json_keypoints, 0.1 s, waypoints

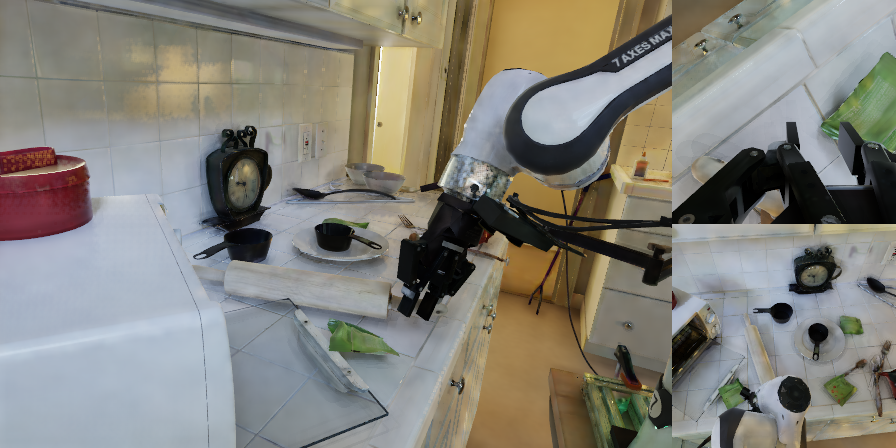R 390 67 58, 26 28 -92, 57 72 38, 35. Camera 323 639 360, 30 -90 -31, -94 -34 6
{"arm": {"points": [358.7, 33.0, 169.3, 374.3, 47.1, 48.0, 405.6, 86.7, 69.0]}}

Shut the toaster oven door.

{"arm": {"points": [359.8, 31.0, 170.4, 372.7, 47.4, 49.2, 404.0, 86.3, 69.8]}}
